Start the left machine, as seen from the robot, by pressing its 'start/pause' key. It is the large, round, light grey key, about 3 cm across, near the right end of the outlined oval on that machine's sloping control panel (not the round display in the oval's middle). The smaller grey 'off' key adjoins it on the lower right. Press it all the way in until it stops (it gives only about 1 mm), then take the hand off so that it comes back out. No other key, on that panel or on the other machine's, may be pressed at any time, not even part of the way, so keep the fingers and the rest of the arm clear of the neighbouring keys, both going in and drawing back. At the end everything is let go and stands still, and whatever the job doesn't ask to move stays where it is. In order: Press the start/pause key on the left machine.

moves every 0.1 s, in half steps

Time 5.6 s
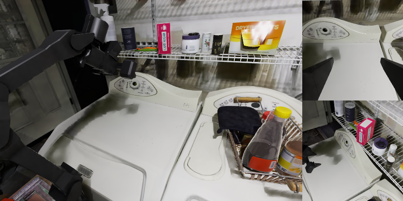C530 R474551392540558571589494455087

R504502509
R513506533501500498500
R526514565504498498500
R535524596507498497500
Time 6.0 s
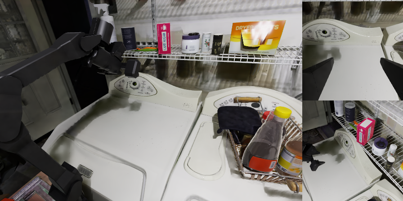C530 R478554401540557572590493456086

R540538620507498497500
R541552637508498495500
R539570648509498496500
R534584649510496495500
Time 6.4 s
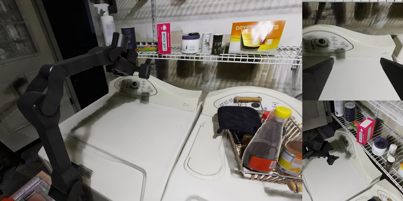C530 R486567429539552576590493458086

R525594644510496495500
R515602633509498496500
R507604616509498496500
R502600597508498498500
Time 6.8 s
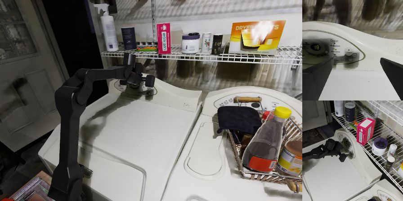C530 R488588454539547579591493459086

R500588577508498498500
R497566555505498499500
R497538531
R497514512
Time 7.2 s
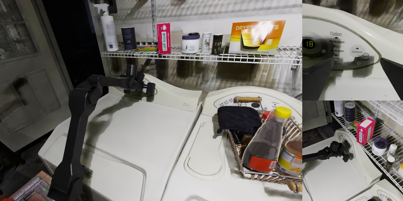C530 R488601463538545581592493461086

hold
hold
hold
hold
R502500504503500499460
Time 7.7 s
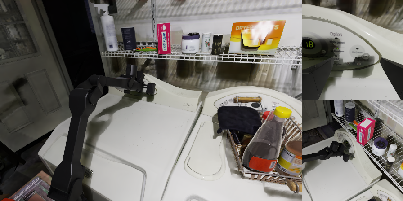C530 R488601464538544581592493460079

R505502508503500499460
R507508511500500500460
R506508513497500501460
R504508512500500500472
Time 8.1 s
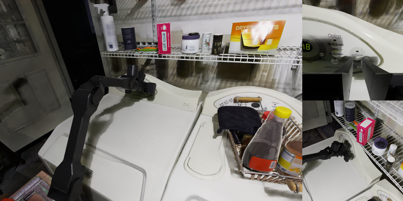C530 R489601466539544581591493460007

R505508510500500500486
R505508508
R505506508
R505506508
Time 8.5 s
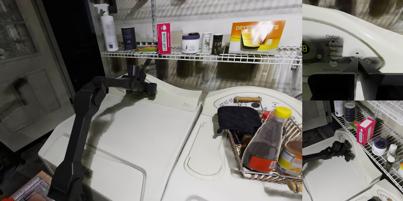C530 R490602468539543581591493460000

R505506508
R503506507
R503506507
R503506507
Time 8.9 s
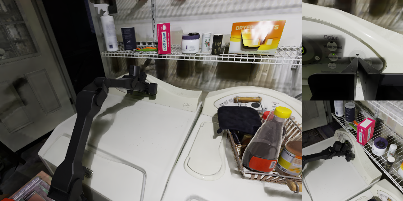C530 R491603469539544581591493460000

R503506507
R503508507
R501504505
R501504505
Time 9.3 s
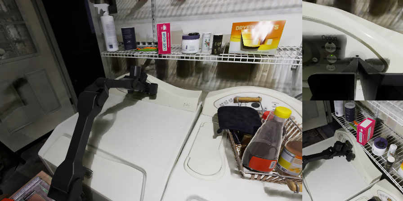C530 R492604470539544581591493459000

R503504507
R501504505
R501504505
R503508507
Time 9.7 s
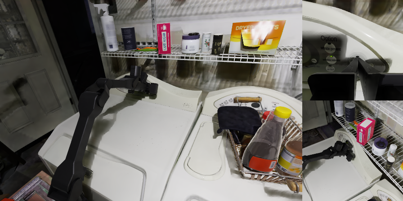C530 R492604471539544581591493460000

R501506505
R502504504
R502504504
R501504503
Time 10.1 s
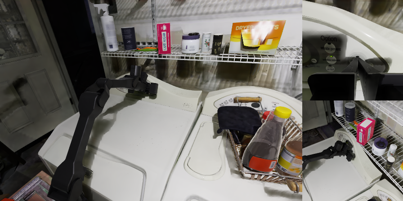C530 R492604471539545580591493459000

R501506503
R501504503
R502506504
R502506504
R502504504
R502504504
R501506503
R501504503
R502504504
R502506504
R502504504
R498502499
R496498495
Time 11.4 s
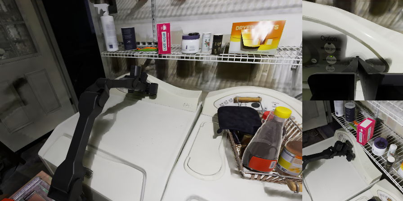C530 R492604471539544581591493459000

R493496489
R489492484
R489488479500500500540
R489484479500500500540
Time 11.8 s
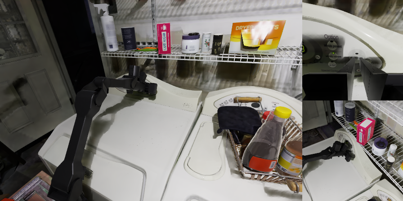C530 R490602467539544581591493460019

R490480482500500500540
R489480484500500500540
R490482485500500500538
R492478486500500500526
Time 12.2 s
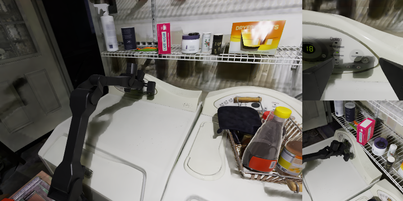C530 R488598465539543581591493460085

R492478486
R494478487
R495484490
R496488491
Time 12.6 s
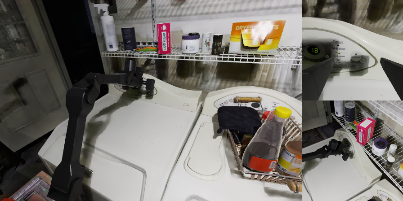C530 R487594462539543581591493460086

R496494495
hold
hold
hold
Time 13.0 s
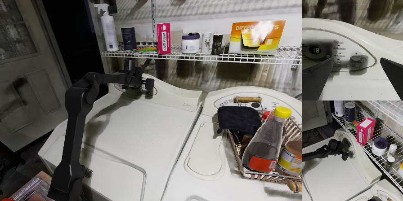C530 R487593462539543581591493460086

hold
hold
hold
hold
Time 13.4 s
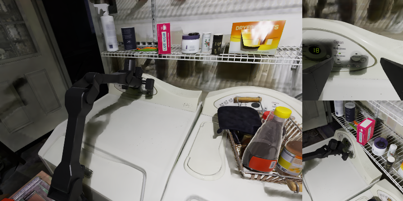C530 R487593462539543581591493460086

hold
hold
hold
hold
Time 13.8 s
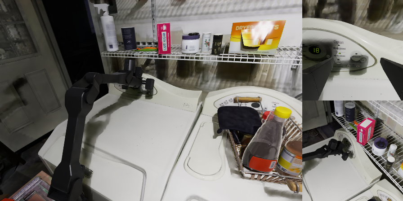C530 R487593462539543581591493460086

hold
hold
hold
hold
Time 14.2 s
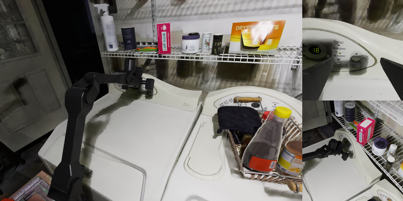C530 R487593462539543581591493460086

done
